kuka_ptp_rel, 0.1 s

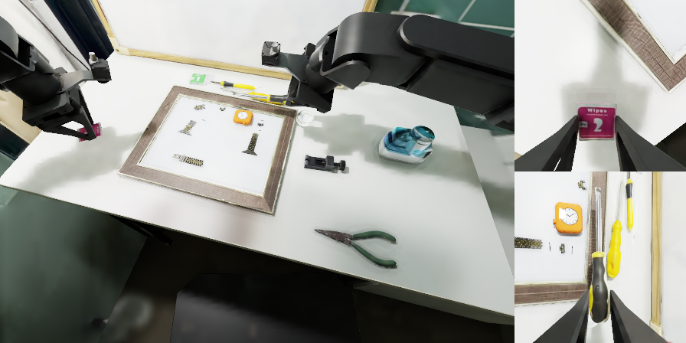R joints -67 34 78 -103 -52 11 63, 573 -47 65, 39 36 -85, 92 -21 33, 21. L joints 73 -67 -83 94 77 -36 -74, 506 348 55, 3 -10 -99, -90 -44 2, 36. Torso joints 140. Base. Camera 216 25 393, 49 0 -87, -1 -100 0

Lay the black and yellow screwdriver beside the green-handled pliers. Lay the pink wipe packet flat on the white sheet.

R: PTP_REL {A1 0.81, A2 1.70, A3 -0.08, A4 -2.95, A5 0.26, A6 -1.04, A7 0.47}
R: GRIP(0.0)
L: PTP_REL {A1 0.13, A2 0.86, A3 0.00, A4 0.58, A5 0.00, A6 -0.34, A7 -0.05}
L: GRIP(25.7)
